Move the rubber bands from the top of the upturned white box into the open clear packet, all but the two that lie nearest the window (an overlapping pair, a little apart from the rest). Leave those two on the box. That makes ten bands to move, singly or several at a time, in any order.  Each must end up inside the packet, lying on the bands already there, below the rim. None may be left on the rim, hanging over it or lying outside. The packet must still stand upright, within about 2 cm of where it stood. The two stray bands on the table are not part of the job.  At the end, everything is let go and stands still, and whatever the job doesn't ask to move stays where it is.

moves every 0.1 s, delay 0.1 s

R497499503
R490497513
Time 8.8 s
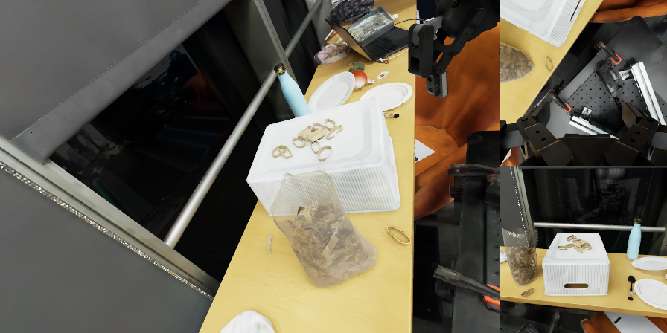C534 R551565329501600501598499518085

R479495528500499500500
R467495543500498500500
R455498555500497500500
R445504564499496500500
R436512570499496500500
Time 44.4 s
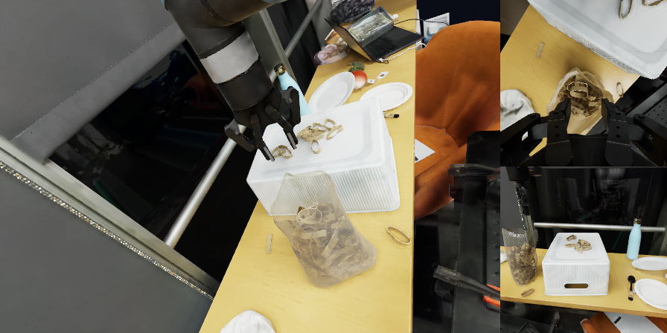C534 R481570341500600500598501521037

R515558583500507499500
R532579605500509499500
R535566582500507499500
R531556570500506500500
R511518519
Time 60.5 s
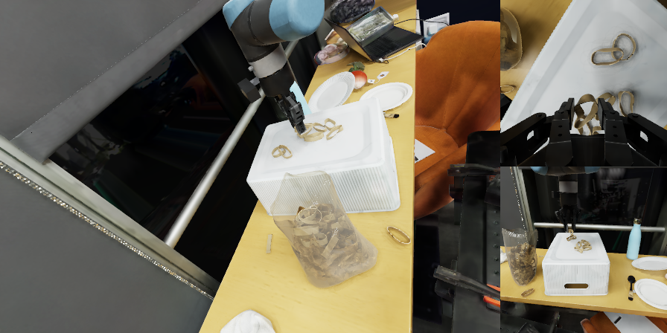C534 R488587380500600500478500598028

R490461445500519500490
R490461445500520500490
R491462444500520500490
R490462444500519501490
R490461444501519501490
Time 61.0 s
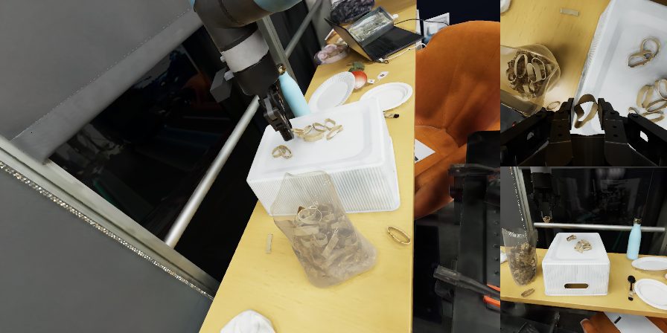C534 R484571355501600499508501600028

R489461444501519501490
R490460444501520500490
R490461445500519501490
R493473465501512501490
R497485485501505501490
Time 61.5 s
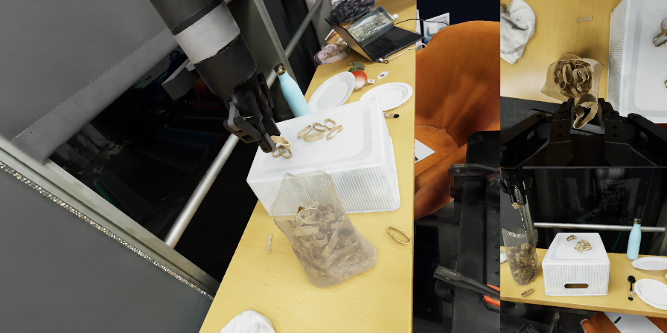C534 R480557331501600499536500593028

R500494500
R500495500
R500496500
R500496500
R500497500
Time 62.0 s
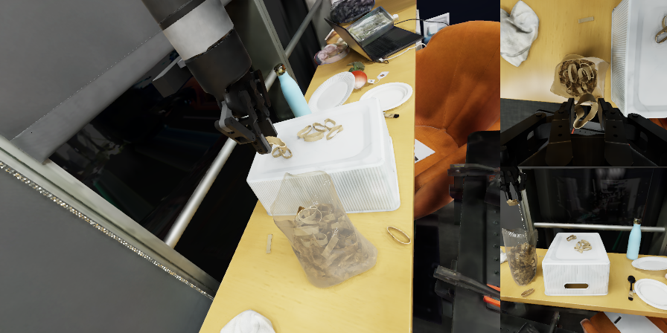C534 R480556331501600500536500593028

R500498500
hold
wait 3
R498509501500501500490
R494536502500504500490
R491571501500507500490
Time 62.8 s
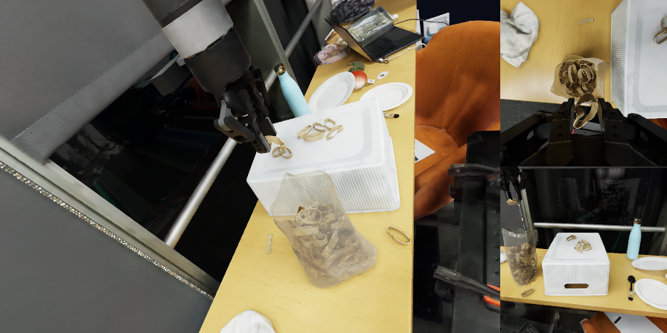C534 R479558332500600501538500593028

R494598497499510500490
R500605493499511500490
R506594489499510499490
R507566490500507499490
R505534494499503499490
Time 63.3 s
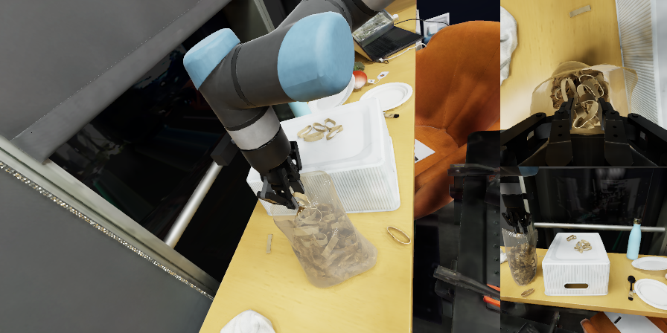C534 R478597329499600500551500586028

R503512497
R502505498
R502505499
R502505499
R502505499
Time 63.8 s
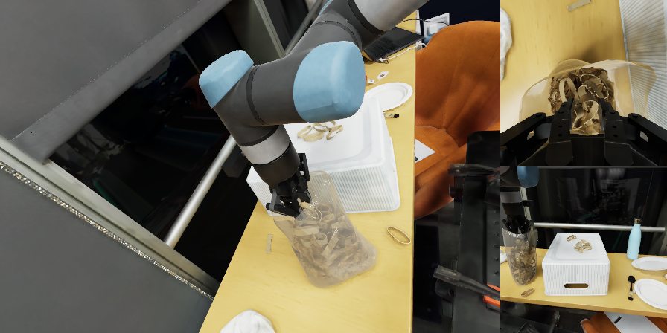C534 R479599329499600500552501586028

R501504499
R501502500
hold
hold
hold
R500500500500500499514
